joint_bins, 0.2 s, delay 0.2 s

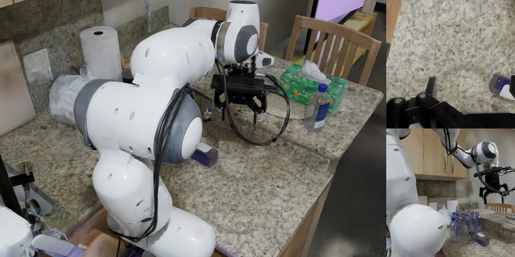R joints -1 -21 0 -127 -5 102 -7, 420 -27 305, -9 -8 -99, -15 99 -7, 88. Camera -437 -295 984, 70 34 -62, 44 -90 0

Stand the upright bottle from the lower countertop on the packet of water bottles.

135 120 132 118 135 140 127 192
